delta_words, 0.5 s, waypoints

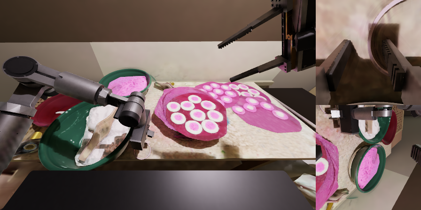R 172 101 241, -78 61 13, -60 -79 10, 91. L -76 525 246, -3 100 1, -16 1 -99, 31. Base. Head 0 45. Camera 537, 0 71 70, 100 0 0

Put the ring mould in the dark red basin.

R right 0 open 1 L right 0 close 31
